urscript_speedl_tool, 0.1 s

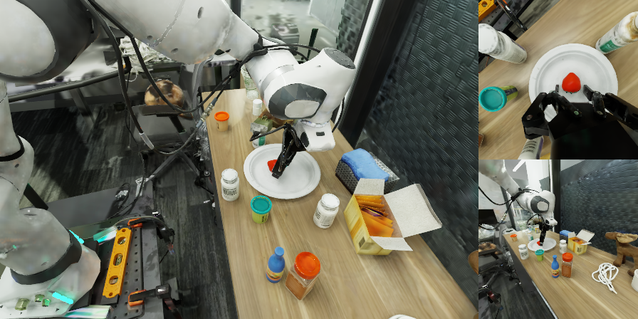R 117 524 508, -21 97 11, 49 1 87, 58. Camera 549, 0 69 72, 100 0 0

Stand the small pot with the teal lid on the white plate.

speedl(in_tool([0.026, -0.002, -0.105, 0.01, -0.04, -0.05]), a=5)
rq_move(74)
